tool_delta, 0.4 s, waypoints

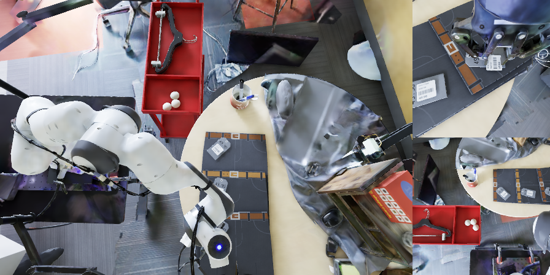R 22 1157 -132, -5 100 -1, -57 -4 -82, 39. Camera 1197, 0 97 24, 100 0 0

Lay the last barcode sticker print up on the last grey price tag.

R519490499504504501490
